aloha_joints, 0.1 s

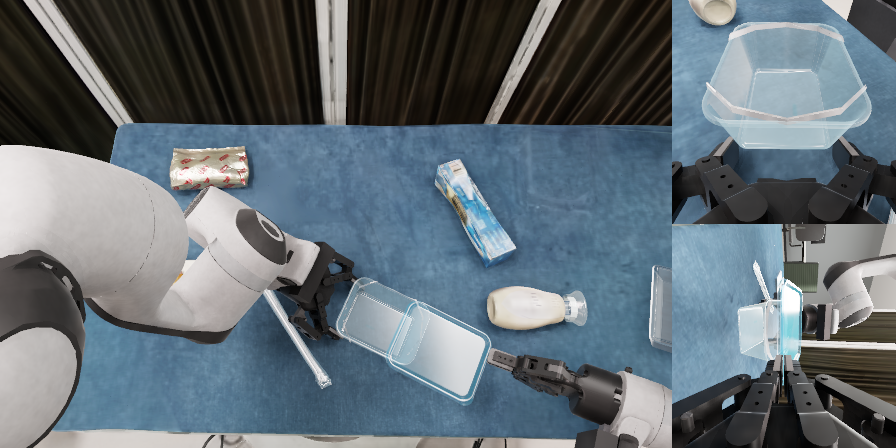R joints -35 26 -16 -153 64 91 44, 278 -272 101, 39 91 -14, 6 12 99, 2. L joints 0 32 -22 -133 -61 138 106, 375 -46 17, -31 -67 -68, -91 42 1, 84. Camera 181 -35 855, 39 1 -92, -1 -100 -2
[0.004, 0.560, -0.387, -2.315, -1.063, 2.414, 1.845, 0.99, -0.606, 0.459, -0.287, -2.663, 1.114, 1.580, 0.771, 0.03]

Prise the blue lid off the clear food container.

[-0.039, 0.509, -0.383, -2.344, -1.041, 2.473, 1.794, 1.00, -0.677, 0.446, -0.369, -2.597, 1.009, 1.530, 0.798, 0.00]
